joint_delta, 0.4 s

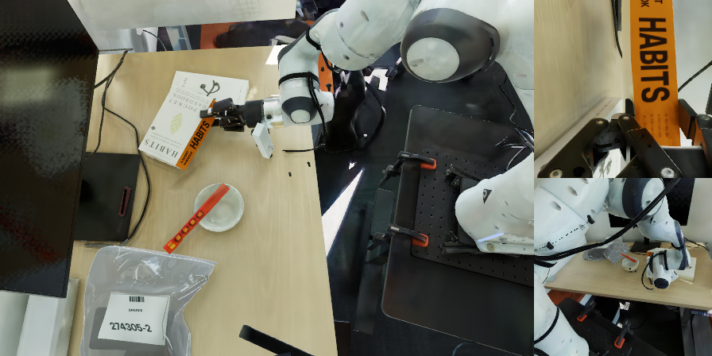R joints -20 54 5 -104 145 122 -83, 747 -93 92, 95 24 -20, 20 6 98, 45. Camera 451 376 950, 10 -37 -93, -97 -25 0

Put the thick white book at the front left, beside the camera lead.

R499485508487488495510464
